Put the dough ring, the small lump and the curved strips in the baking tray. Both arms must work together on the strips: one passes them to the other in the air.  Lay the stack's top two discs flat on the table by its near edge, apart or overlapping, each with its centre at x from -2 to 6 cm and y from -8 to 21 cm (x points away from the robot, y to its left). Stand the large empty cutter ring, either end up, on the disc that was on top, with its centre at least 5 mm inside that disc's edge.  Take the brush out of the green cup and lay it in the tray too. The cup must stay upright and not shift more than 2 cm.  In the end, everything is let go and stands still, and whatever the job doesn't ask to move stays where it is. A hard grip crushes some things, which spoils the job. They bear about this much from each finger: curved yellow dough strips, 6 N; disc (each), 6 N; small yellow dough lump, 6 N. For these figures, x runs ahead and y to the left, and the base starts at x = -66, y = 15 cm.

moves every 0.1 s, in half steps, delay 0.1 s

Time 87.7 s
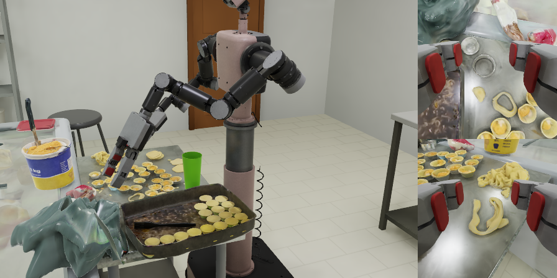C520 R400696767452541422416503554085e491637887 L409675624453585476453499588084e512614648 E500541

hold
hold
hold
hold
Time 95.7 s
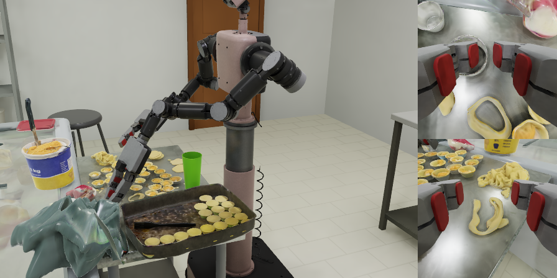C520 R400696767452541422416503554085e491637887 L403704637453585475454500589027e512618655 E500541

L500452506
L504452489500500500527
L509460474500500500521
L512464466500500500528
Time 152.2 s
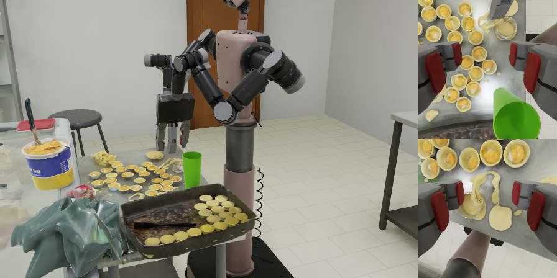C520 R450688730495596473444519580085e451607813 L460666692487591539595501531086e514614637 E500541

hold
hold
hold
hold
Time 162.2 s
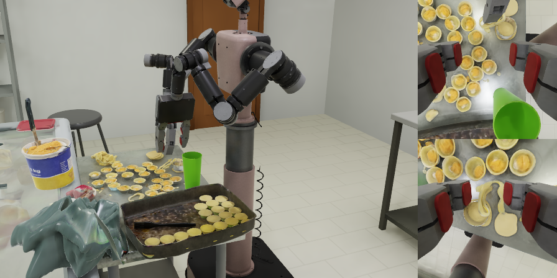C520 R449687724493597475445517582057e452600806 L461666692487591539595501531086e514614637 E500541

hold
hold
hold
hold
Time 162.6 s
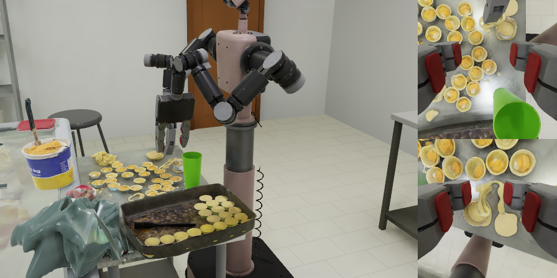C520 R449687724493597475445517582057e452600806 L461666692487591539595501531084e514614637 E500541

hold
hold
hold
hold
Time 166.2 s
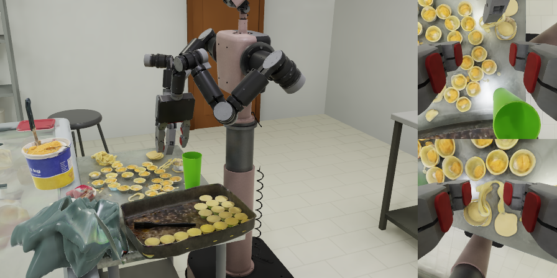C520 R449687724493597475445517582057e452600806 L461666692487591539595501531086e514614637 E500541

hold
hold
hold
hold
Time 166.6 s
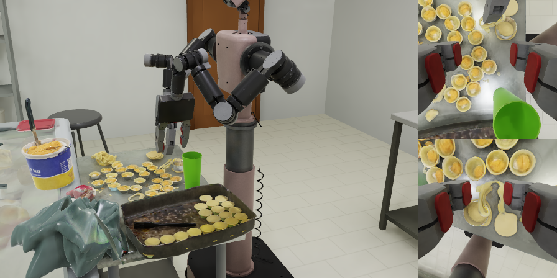C520 R449687724493597475445517582057e452600806 L461666692487591539595501531085e514614637 E500541

hold
hold
hold
hold
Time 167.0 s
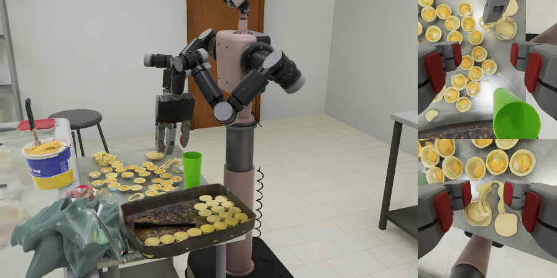C520 R449687724493597475445517582057e452600806 L461666692487591539595501531086e514614637 E500541

hold
hold
hold
hold
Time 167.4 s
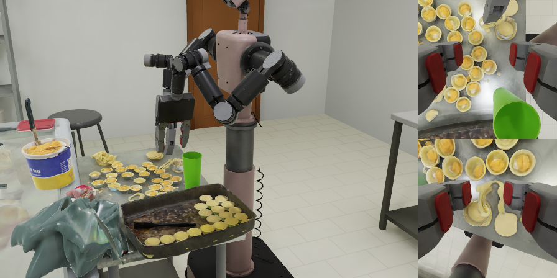C520 R449687724493597475445517582057e452600806 L461666692487591539595501531085e514614637 E500541

hold
hold
hold
hold
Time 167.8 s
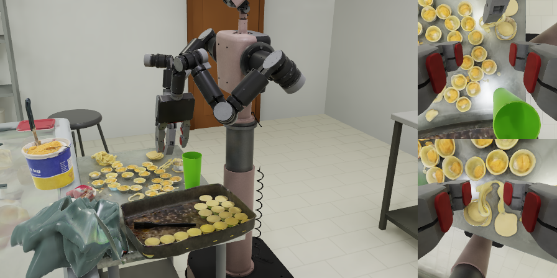C520 R449687724493597475445517582057e452600806 L461666692487591539595501531085e514614637 E500541

hold
hold
hold
hold
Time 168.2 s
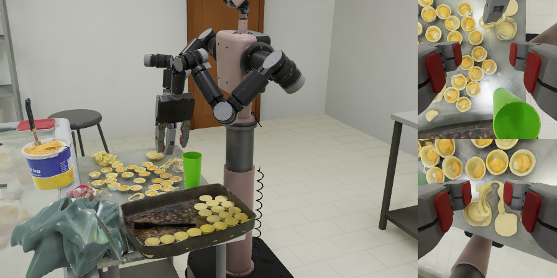C520 R449687724493597475445517582057e452600806 L461666692487591539595501531086e514614637 E500541

hold
hold
hold
hold
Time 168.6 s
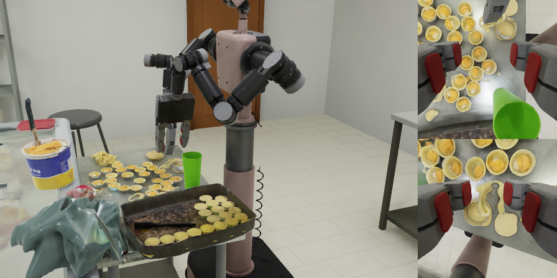C520 R449687724493597475445517582057e452600806 L461666692487591539595501531085e514614637 E500541

hold
hold
hold
hold
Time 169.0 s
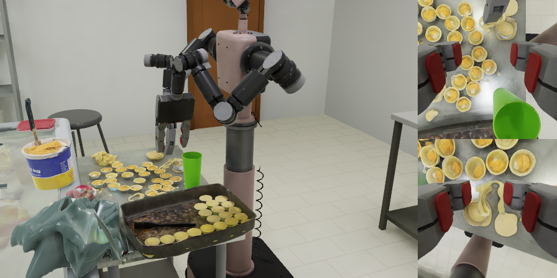C520 R449687724493597475445517582057e452600806 L461666692487591539595501531086e514614637 E500541

hold
hold
hold
hold
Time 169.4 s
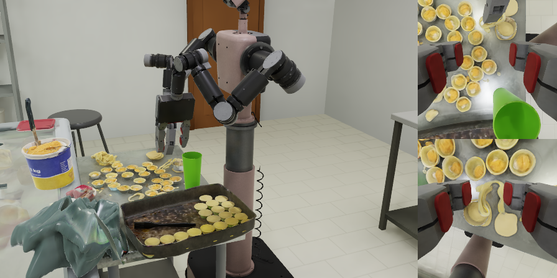C520 R449687724493597475445517582057e452600806 L461666692487591539595501531085e514614637 E500541

hold
hold
hold
hold
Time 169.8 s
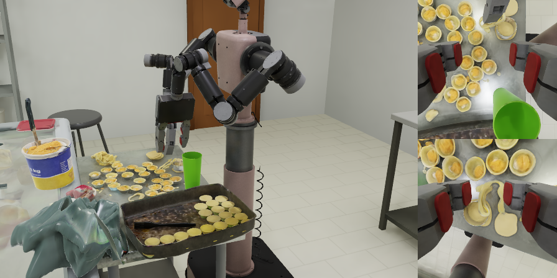C520 R449687724493597475445517582057e452600806 L461666692487591539595501531086e514614637 E500541

hold
hold
hold
hold
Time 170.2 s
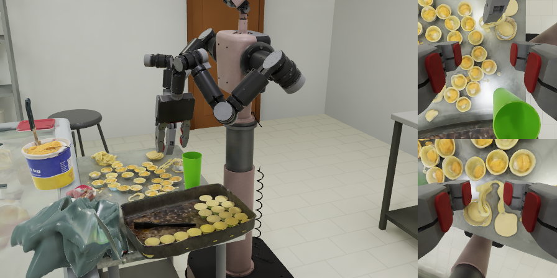C520 R449687724493597475445517582057e452600806 L461666692487591539595501531085e514614637 E500541

hold
hold
hold
hold
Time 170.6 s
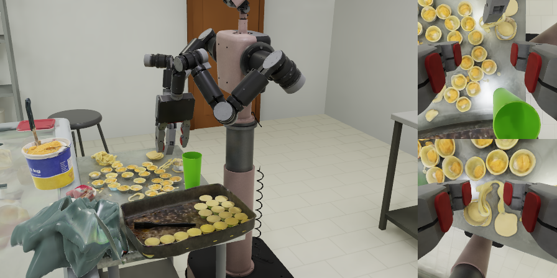C520 R449687724493597475445517582057e452600806 L461666692487591539595501531086e514614637 E500541

hold
hold
hold
hold
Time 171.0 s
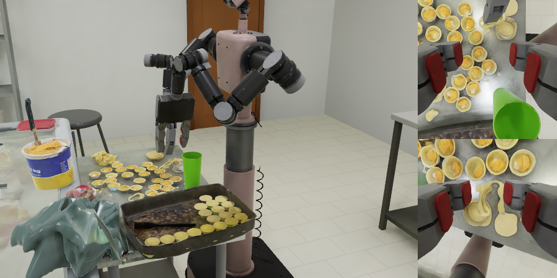C520 R449687724493597475445517582057e452600806 L461666692487591539595501531085e514614637 E500541

hold
hold
hold
hold
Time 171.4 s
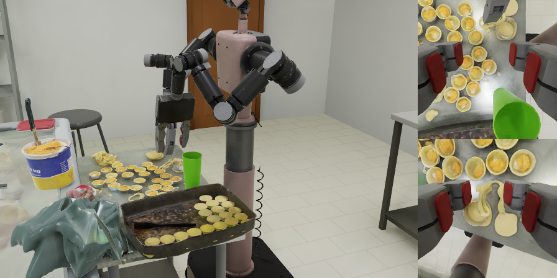C520 R449687724493597475445517582057e452600806 L461666692487591539595501531085e514614637 E500541

hold
hold
hold
hold
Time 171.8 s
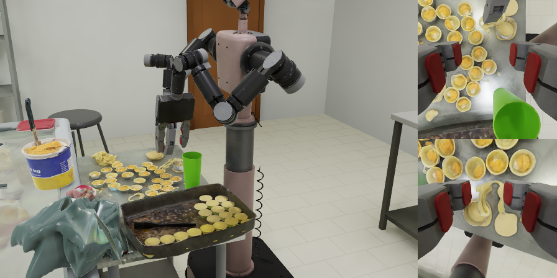C520 R449687724493597475445517582057e452600806 L461666692487591539595501531085e514614637 E500541

hold
hold
hold
hold
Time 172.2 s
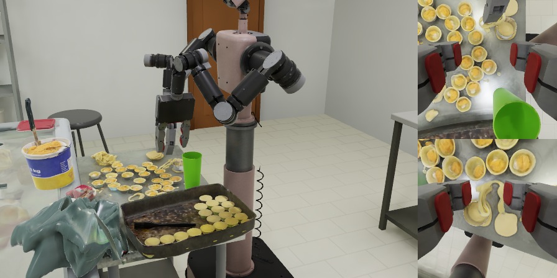C520 R449687724493597475445517582057e452600806 L461666692487591539595501531085e514614637 E500541

hold
hold
hold
hold
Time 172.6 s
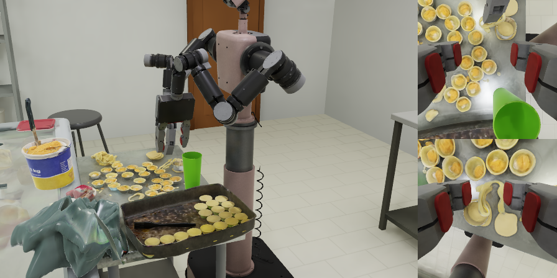C520 R449687724493597475445517582057e452600806 L461666692487591539595501531086e514614637 E500541

hold
hold
hold
hold
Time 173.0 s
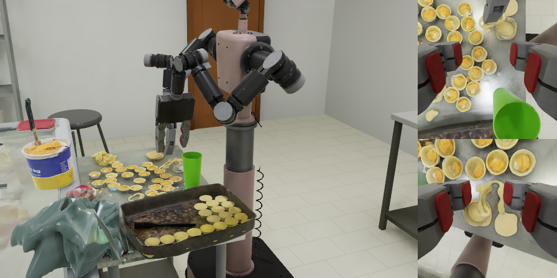C520 R449687724493597475445517582057e452600806 L461666692487591539595501531086e514614637 E500541

hold
hold
hold
hold
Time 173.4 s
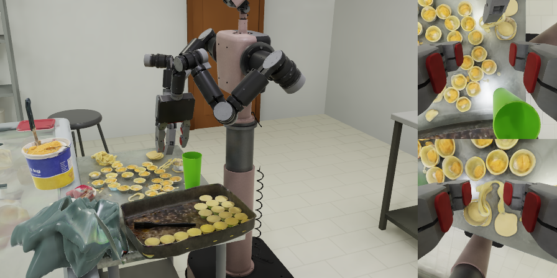C520 R449687724493597475445517582057e452600806 L461666692487591539595501531085e514614637 E500541

hold
hold
hold
hold
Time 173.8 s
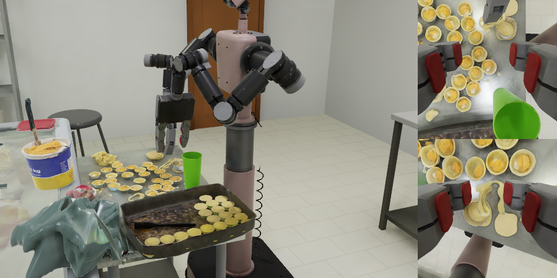C520 R449687724493597475445517582057e452600806 L461666692487591539595501531086e514614637 E500541

hold
hold
hold
hold
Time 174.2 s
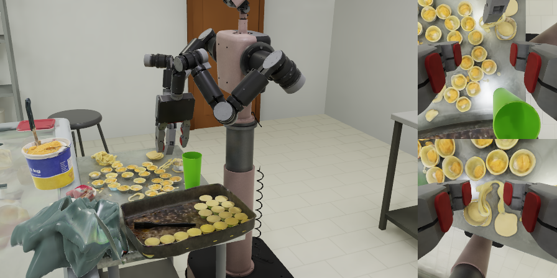C520 R449687724493597475445517582057e452600806 L461666692487591539595501531084e514614637 E500541

hold
hold
hold
hold
